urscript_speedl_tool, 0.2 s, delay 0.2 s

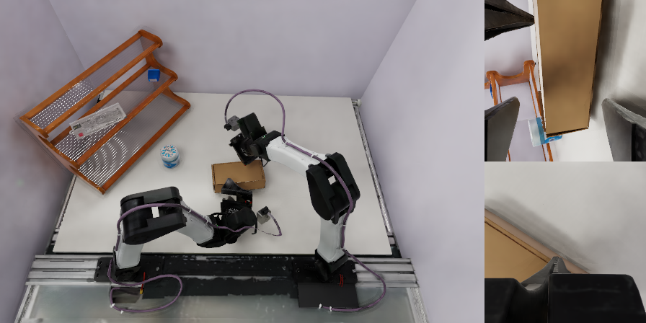R 40 902 564, -37 82 44, 74 -2 67, 0. L 4 916 439, 22 33 92, 6 94 -35, 82. Camera 969, 4 85 52, 100 -5 0

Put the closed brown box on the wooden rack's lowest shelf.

speedl(in_tool([0.000, 0.000, 0.000, 0.00, 0.00, 0.00]), a=5) # right
rq_move(255) # right
speedl(in_tool([0.000, 0.000, 0.000, 0.00, 0.00, 0.00]), a=5) # left
rq_move(15) # left
